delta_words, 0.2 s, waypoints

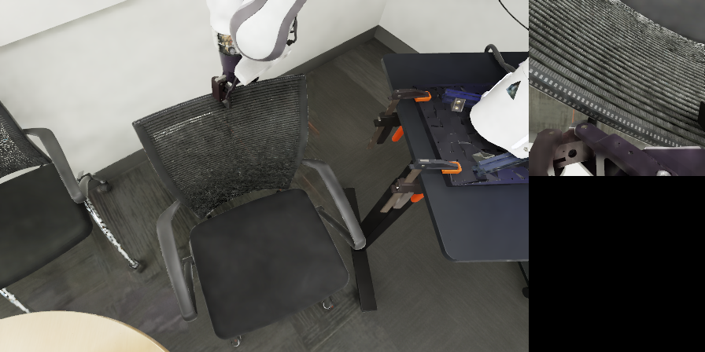R -62 592 566, 2 100 0, -71 1 -70, 88. Camera 755, 0 87 48, 100 0 0

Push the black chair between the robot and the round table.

R left 6 away 3 ccw 1
